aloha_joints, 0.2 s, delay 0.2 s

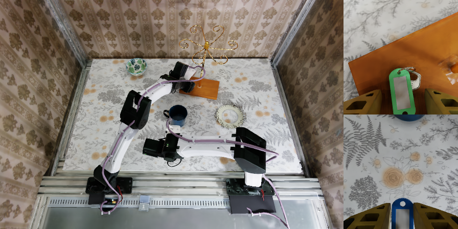R joints 76 106 78 -56 27 79, 152 29 93, 47 -2 -88, -5 -100 0, 20. L joints -35 149 123 -21 4 6, 551 -51 33, 54 -42 -73, -62 -79 0, 39. Camera -178 12 966, 49 2 -87, 2 -100 -2
[-0.609, 2.597, 2.152, -0.368, 0.074, 0.097, 0.42, 1.322, 1.854, 1.356, -0.976, 0.480, 1.381, 0.22]

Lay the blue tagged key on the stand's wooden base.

[-0.609, 2.597, 2.152, -0.368, 0.074, 0.097, 0.43, 1.144, 1.708, 1.150, -0.744, 0.497, 1.173, 0.17]
